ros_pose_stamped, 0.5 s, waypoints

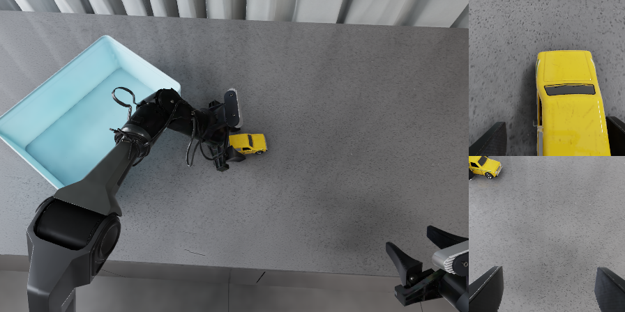R 215 -256 152, 73 28 -62, 36 -93 0, 67. L 457 22 13, 7 -64 -76, -99 -15 3, 70. Camera 112 22 686, 42 1 -91, 2 -100 0
right_pose: {position: {x: 0.2146, y: -0.2555, z: 0.1523}, orientation: {x: -0.886, y: -0.164, z: -0.427, w: 0.079}}
right_gripper: {position: 0.0675}
left_pose: {position: {x: 0.4569, y: 0.0223, z: 0.0128}, orientation: {x: 0.717, y: -0.606, z: 0.251, w: 0.236}}
left_gripper: {position: 0.0703}

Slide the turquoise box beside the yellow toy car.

right_pose: {position: {x: 0.2145, y: -0.2558, z: 0.1520}, orientation: {x: -0.886, y: -0.164, z: -0.426, w: 0.078}}
right_gripper: {position: 0.0684}
left_pose: {position: {x: 0.4153, y: 0.1268, z: 0.1335}, orientation: {x: 0.868, y: -0.412, z: 0.239, w: 0.140}}
left_gripper: {position: 0.0660}
